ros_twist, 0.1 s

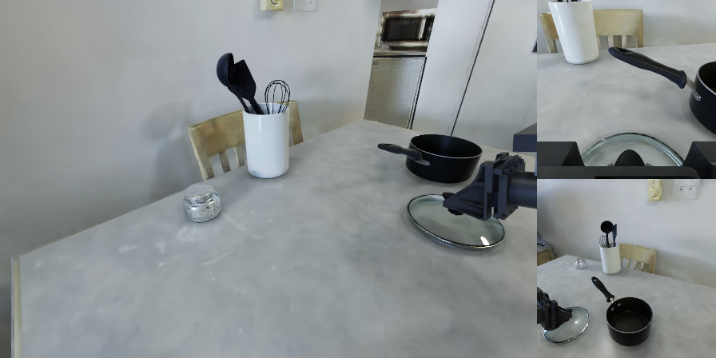R 462 -57 52, 95 -12 -29, -13 -99 -2, 32. Camera 377 489 360, 67 -56 -50, -66 -75 -4

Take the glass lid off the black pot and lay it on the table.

twist: {linear: {x: 0.000, y: -0.001, z: 0.014}, angular: {x: 0.00, y: 0.00, z: 0.00}}
gripper: {position: 0.000}
